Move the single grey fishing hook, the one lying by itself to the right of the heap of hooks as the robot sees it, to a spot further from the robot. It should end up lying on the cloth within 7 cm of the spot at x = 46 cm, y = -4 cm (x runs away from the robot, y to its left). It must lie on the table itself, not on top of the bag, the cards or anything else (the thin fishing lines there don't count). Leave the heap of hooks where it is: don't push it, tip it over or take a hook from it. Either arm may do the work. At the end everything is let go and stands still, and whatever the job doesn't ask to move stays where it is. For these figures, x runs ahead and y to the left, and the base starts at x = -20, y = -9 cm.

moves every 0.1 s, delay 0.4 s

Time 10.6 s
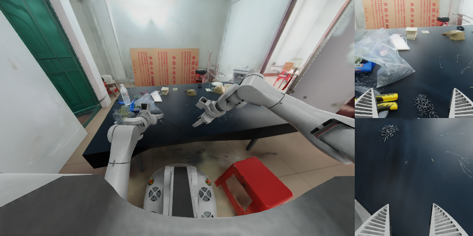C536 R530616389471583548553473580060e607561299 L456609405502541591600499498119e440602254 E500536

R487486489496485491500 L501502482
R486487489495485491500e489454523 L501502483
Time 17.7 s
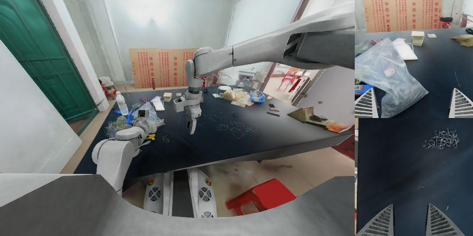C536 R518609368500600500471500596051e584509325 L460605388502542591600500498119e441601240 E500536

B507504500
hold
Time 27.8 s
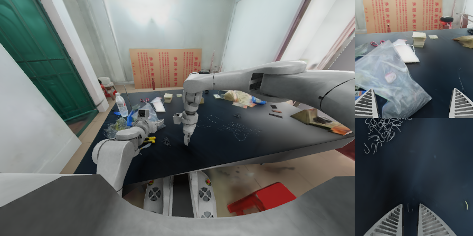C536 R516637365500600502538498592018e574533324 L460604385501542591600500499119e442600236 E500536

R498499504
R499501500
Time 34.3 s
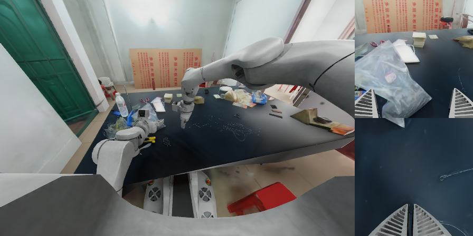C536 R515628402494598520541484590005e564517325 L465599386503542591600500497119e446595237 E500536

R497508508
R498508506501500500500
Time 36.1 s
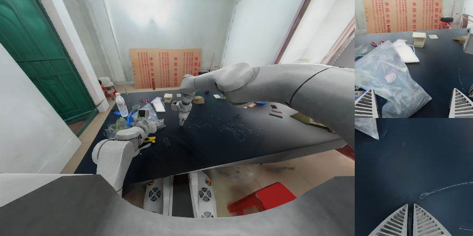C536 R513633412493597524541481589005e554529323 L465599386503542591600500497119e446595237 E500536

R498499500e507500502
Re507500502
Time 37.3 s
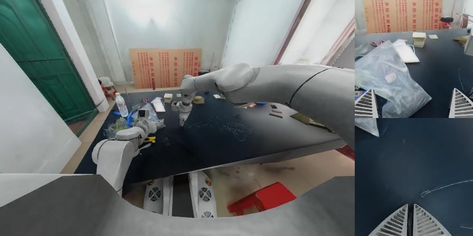C536 R508638412493597524540481590005e550534323 L460604385501542591600500499119e442600236 E500536

R500499500501500501514e507495503
R500499500501500501512e507495503
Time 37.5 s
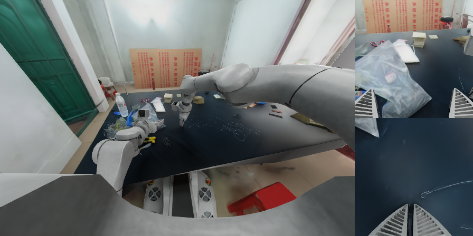C536 R508638411493597524540481590005e550534323 L460604385501542591600500499119e442600236 E500536

R506493498500500500509
R504487496
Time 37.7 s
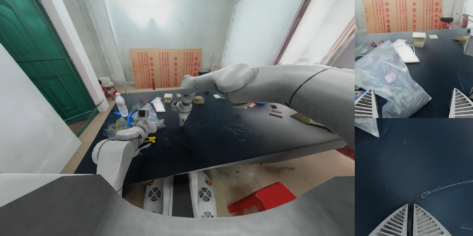C536 R508638412493597524540481590005e550533323 L460604385501542591600500499119e442600236 E500536

R504474491500500500535
R504464487500501500534
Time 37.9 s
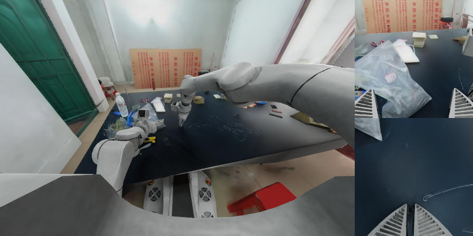C536 R507638411492597524539481590015e551532324 L460604385501542591600500499119e442600236 E500536

R505462488501500500519
R505464489
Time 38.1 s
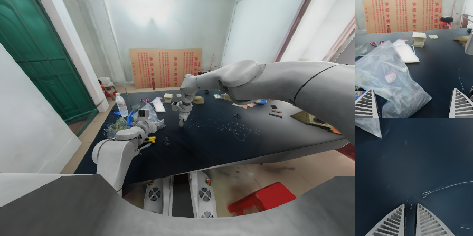C536 R508636410492597524539481590016e554529325 L460604385501542591600500499119e442600236 E500536

R502477494
R499488499
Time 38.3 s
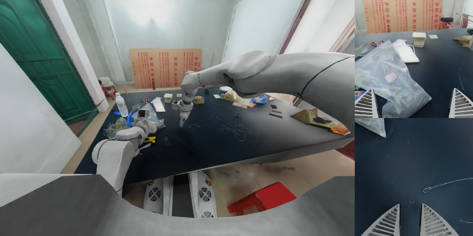C536 R509631407492597523539481590047e558523326 L460604385501542591600500499119e442600236 E500536

R497496500
R496497500
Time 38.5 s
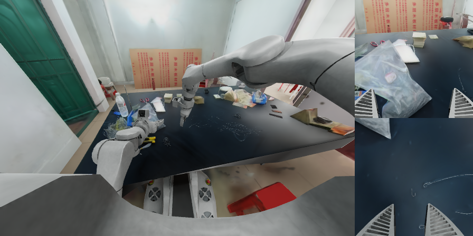C536 R510625405493597523539481590048e562517326 L460604385501542591600500499119e442600236 E500536

R498498500
hold
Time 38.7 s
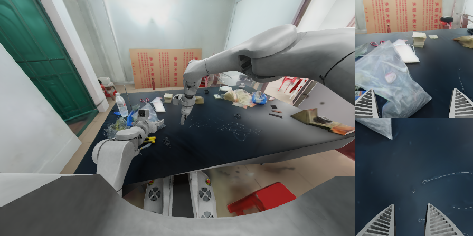C536 R511622405493597524539481590048e563515326 L460604385501542591600500499119e442600236 E500536

hold
hold
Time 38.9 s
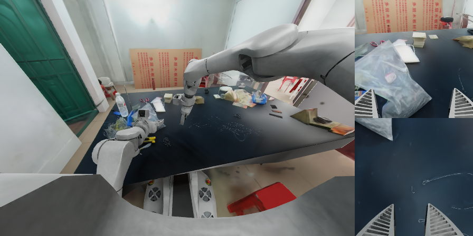C536 R510622405492597524539481590048e564515326 L460604385501542591600500499119e442600236 E500536

hold
hold
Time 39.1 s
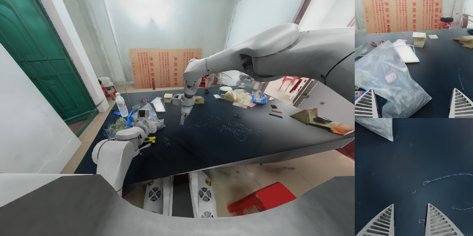C536 R510622404492597524539481590048e564515326 L460604385501542591600500499119e442600236 E500536

hold
hold
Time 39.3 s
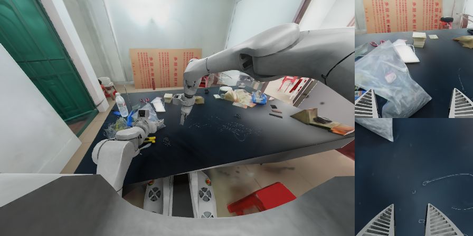C536 R510622404492597524539481590049e564515326 L460604385501542591600500499119e442600236 E500536

hold
hold
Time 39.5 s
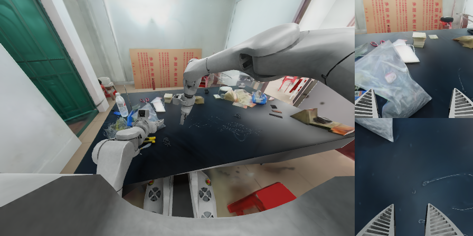C536 R510622404492597524539481590049e564515326 L460604385501542591600500499119e442600236 E500536

hold
hold
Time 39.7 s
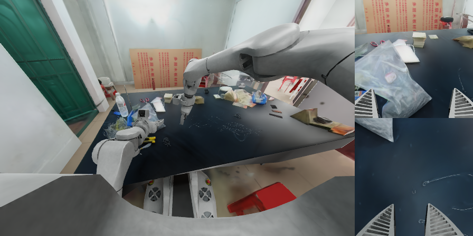C536 R510622404492597524539481590049e564515326 L460604385501542591600500499119e442600236 E500536

hold
hold
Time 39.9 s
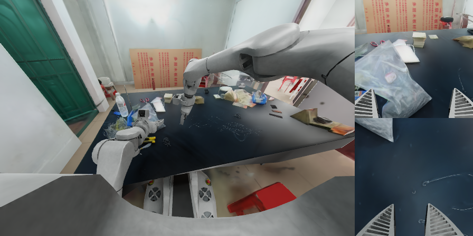C536 R510622404492597524539481590048e564515326 L460604385501542591600500499119e442600236 E500536

hold
hold
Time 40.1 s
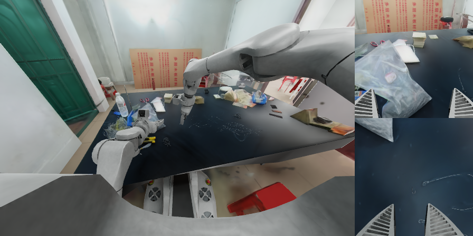C536 R510622404492597524539481590048e564515326 L460604385501542591600500499119e442600236 E500536

done
